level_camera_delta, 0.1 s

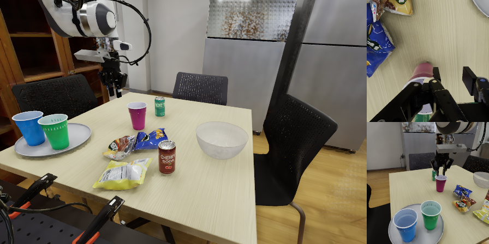R -275 234 733, 4 100 2, -90 3 44, 35. Camera 420, 2 43 90, 100 -4 0

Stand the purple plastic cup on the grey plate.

R527500522498499504501
